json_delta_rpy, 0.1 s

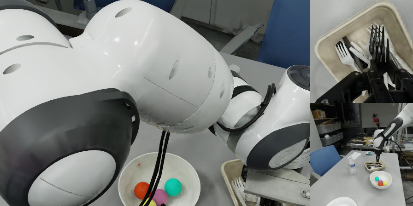R 621 -254 74, 1 -1 -100, -34 94 -1, 24. Camera 105 -353 835, 56 43 -71, 61 -79 0

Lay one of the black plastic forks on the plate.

{"arm": {"position": {"x": 0.2, "y": 0.1, "z": 2.9}, "grip": 0.00}}
